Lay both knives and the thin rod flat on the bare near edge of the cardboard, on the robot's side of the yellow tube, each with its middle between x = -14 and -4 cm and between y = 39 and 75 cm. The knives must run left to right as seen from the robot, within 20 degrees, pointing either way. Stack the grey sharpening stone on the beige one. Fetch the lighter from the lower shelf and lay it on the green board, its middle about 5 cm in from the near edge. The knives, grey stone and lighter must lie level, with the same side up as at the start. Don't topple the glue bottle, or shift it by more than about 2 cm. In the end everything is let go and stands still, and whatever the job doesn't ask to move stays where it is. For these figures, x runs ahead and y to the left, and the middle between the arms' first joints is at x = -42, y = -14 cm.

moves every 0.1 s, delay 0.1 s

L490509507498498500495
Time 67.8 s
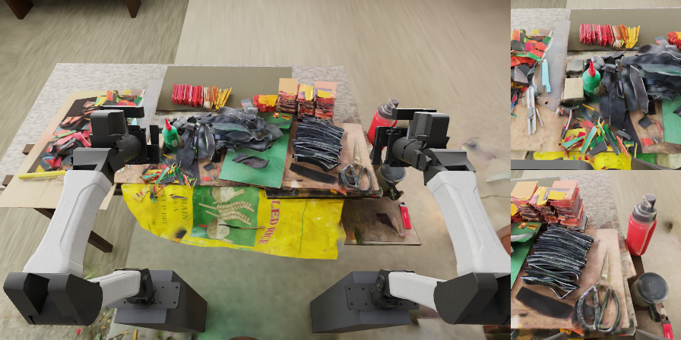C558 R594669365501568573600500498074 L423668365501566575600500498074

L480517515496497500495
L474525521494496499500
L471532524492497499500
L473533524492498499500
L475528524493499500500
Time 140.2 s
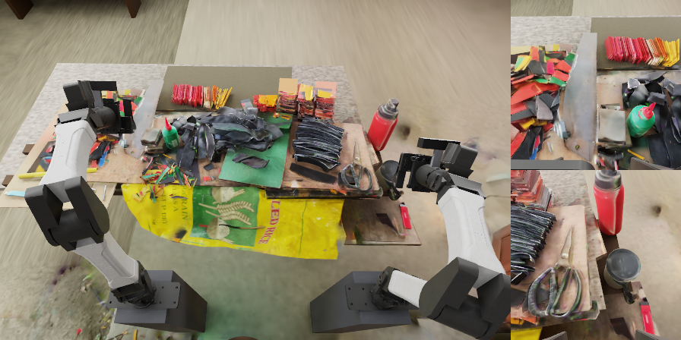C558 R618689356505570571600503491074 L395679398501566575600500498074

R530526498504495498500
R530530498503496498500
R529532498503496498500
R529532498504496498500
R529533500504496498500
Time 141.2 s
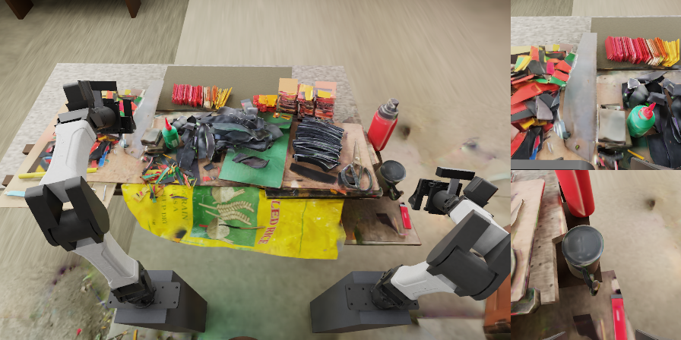C558 R640715351504569572599504490074 L395679398501566575600500498074

R522538507505498496493
R521538508505499496493
R518536509505498496500
R515524508504498495500
R513520507504499495495
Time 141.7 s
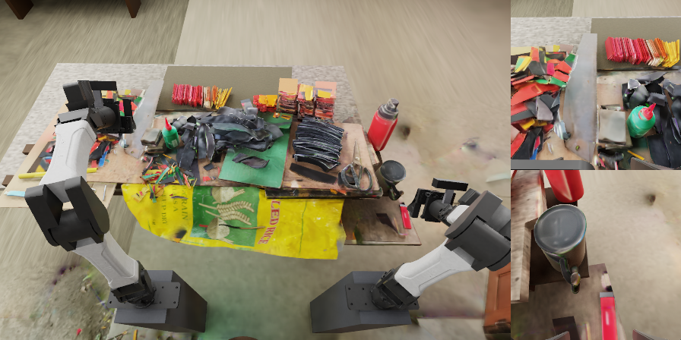C558 R646732352504569572599505490068 L394678398501566575600500498074

R510516508504499495500
R509519506504499497500
R506519504502499498500
R504516503
R505512503502500498500
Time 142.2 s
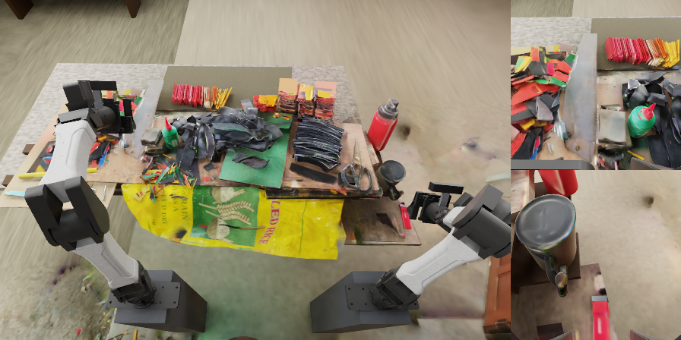C558 R649738354505567574600503491063 L394678398501566575600500498074

R505511503502500498500
R504511502
R503512502
R503511502
R503508501
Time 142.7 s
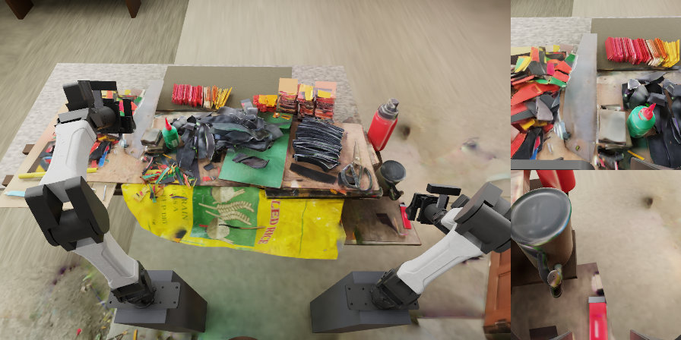C558 R650742355506567574600502491063 L394678398501566575600500498074

R503505501
R503503502
R503503501
R502503501
R501503500
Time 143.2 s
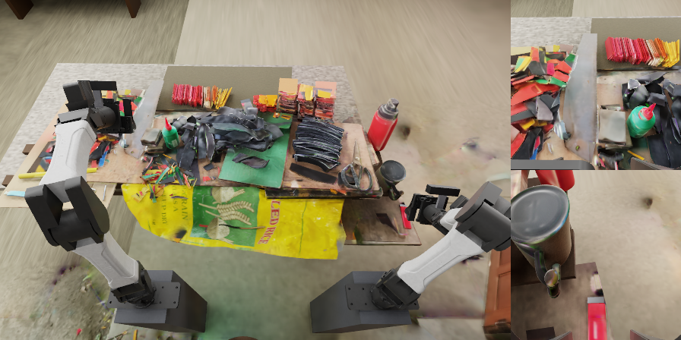C558 R650744355506566575600502491063 L394678398501566575600500498074

hold
hold
hold
hold
hold
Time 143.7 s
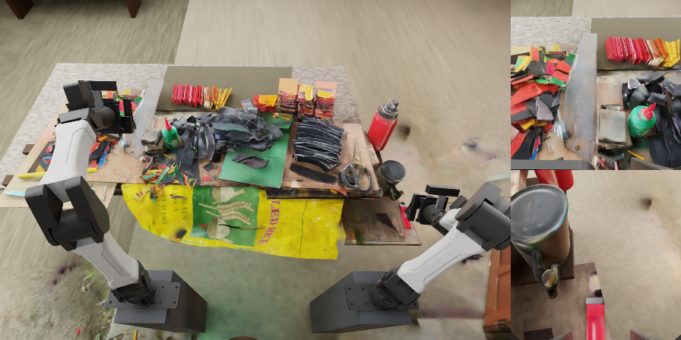C558 R650744356506566575600501490063 L394679398501566575600500498074

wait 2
R496511502
R493520503500498500500
R491525504
R492517504
R495511505
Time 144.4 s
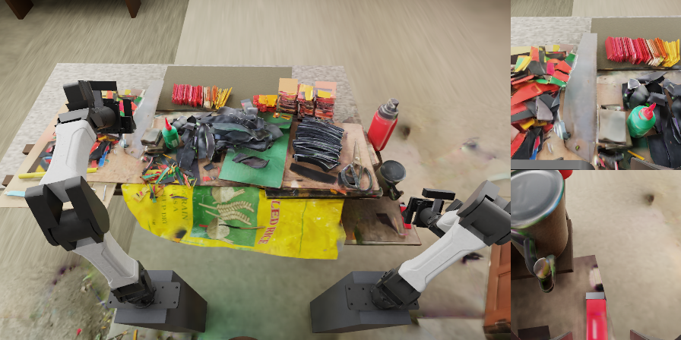C558 R650751355505567574600503490063 L394679398501566575600500498074

R497507507502499498500
R497509506
R496510504
R496508505
R496506505
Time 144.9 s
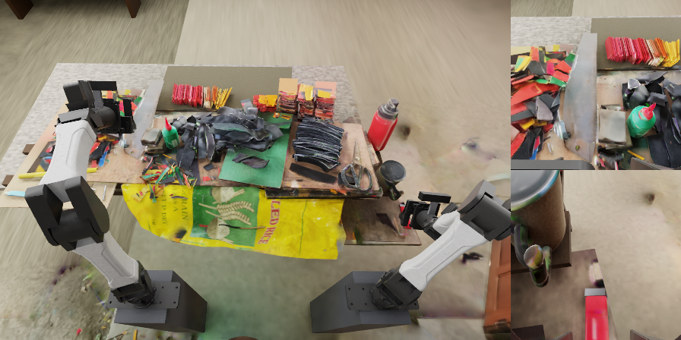C558 R649755355506566575600502491063 L394679398501566575600500498074

R497506506
R497506506
R497504506
R498501506
R497500506
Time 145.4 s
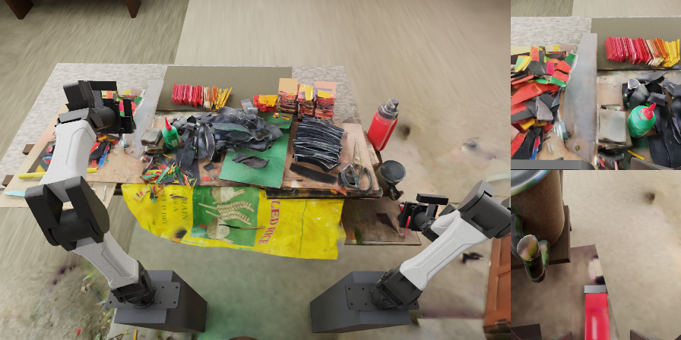C558 R649758355506566575600502491063 L394679398501566575600500498074

R497501506
R497501505
R497501505
R497501504
R497501503
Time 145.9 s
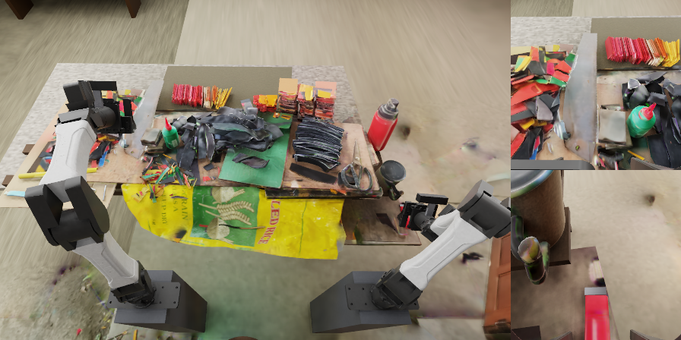C558 R649758355506565576600501491063 L394679398501566575600500498074

R499501502
hold
hold
hold
hold
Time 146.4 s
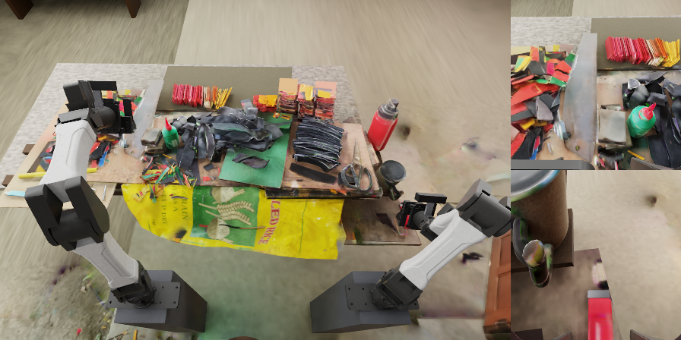C558 R648758356505565576600501492062 L394679398501566575600500498074

R501501499499501500460
R501501498499501500460
R502501498499501500460
R498499494499499501471
R498499494499499501479
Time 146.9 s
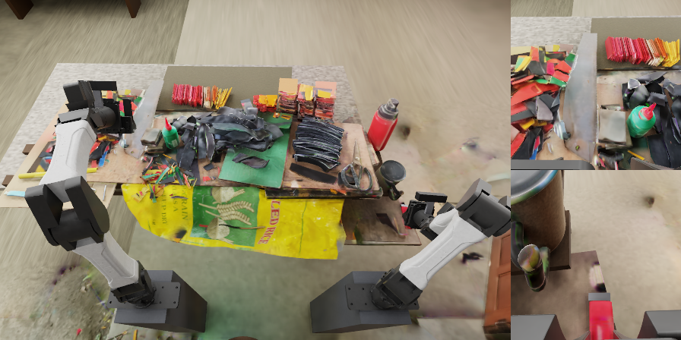C558 R649757357506565576600500491022 L394679398501566575600500498074

R498499494499499501479
R498499494499500501479
R498492494
R498485494
R496468488
R497451482
R499457486
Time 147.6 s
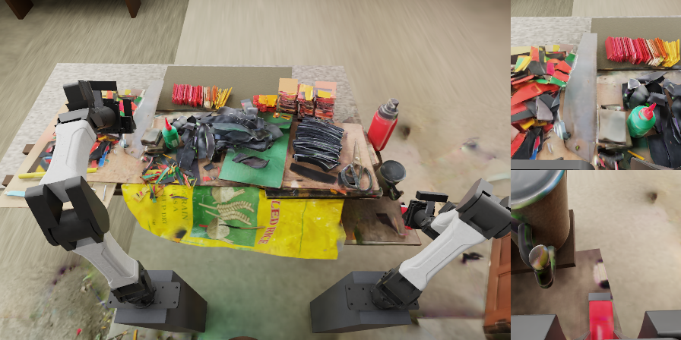C558 R648754355505567574600502491021 L394679398501566575600500498074

R502473491
R497494493
R492503492498498503490
R495501494
R497499496
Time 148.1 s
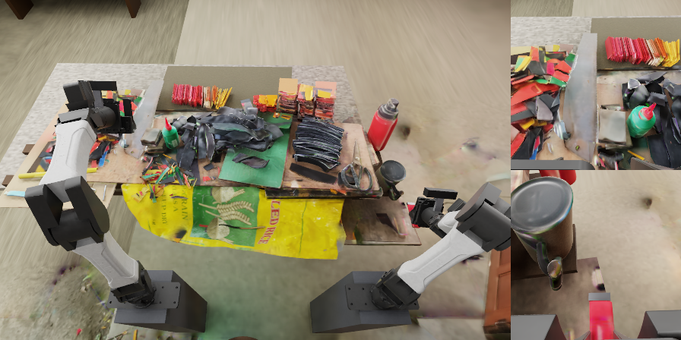C558 R649745353506566575600501491021 L394679398501566575600500498074

R498498497
R500497498
R500497500
R502496501
R502495502
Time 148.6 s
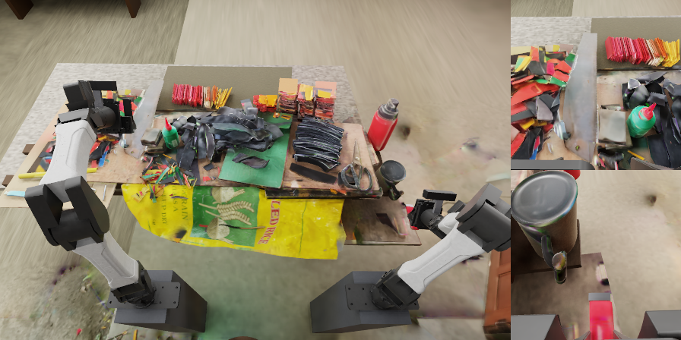C558 R647746352504567574600502492021 L394679398501566575600500498074

R502496502
R502496502
R502498501
hold
hold
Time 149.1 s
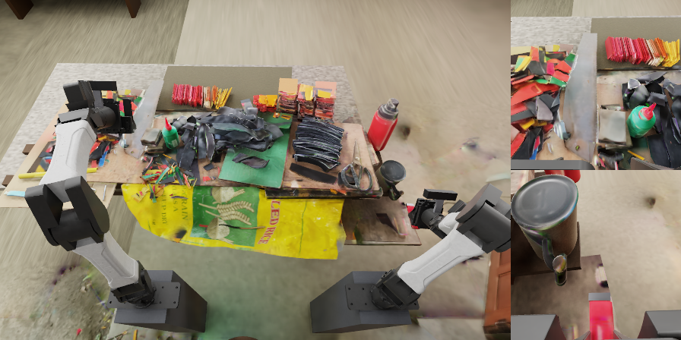C558 R648745352505566575600501493021 L394679398501566575600500498074

hold
R497476498501496500490
R494453495501492500490
R490433493501489500490
R486428493500487501490
R473437494497484503490
R459447494495482506490
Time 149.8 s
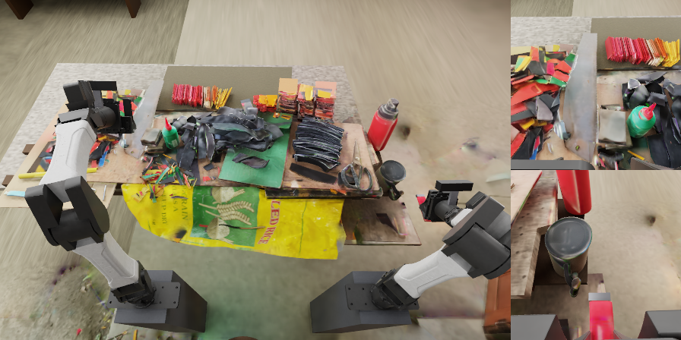C558 R648722352501562579600496502021 L394679398501566575600500498074

R447467495493482507490
R442481498493482508490
R441489502494482507490
R458494502495487505490
R463494505497489503490
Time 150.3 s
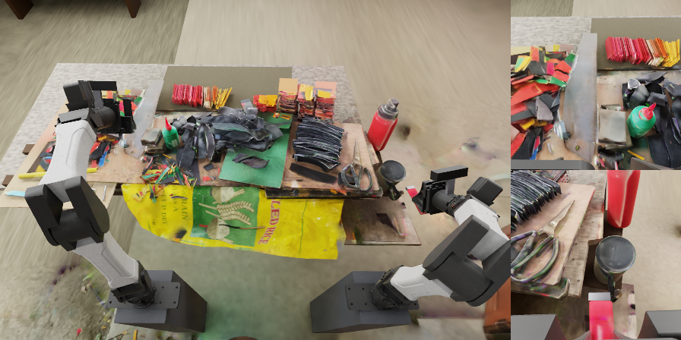C558 R631708351483564575598500522021 L394679398501566575600500498074

R462495508499490501490
R456496511499489501490
R464499508499492501490
R465504506497494502490
R464506506496494502490
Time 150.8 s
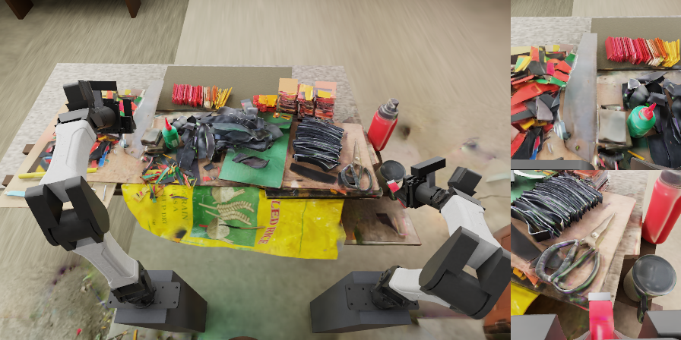C558 R616705354471563572593499538021 L394679398501566575600500498074

R457505508497492501490
R468503508498495500490
R471502508499496499490
R470501511499496499490
R462501514500494499490
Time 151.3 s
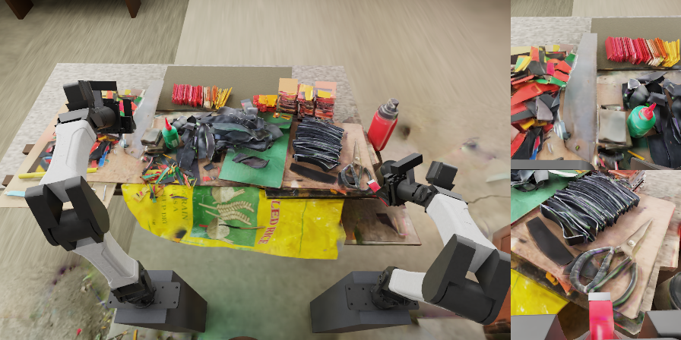C558 R601705356461565566587502549021 L394679398501566575600500498074

R471501512500496499490
R472501513500497499490
R470501513500496498490
R462501515500494498490
R470501514500496499490
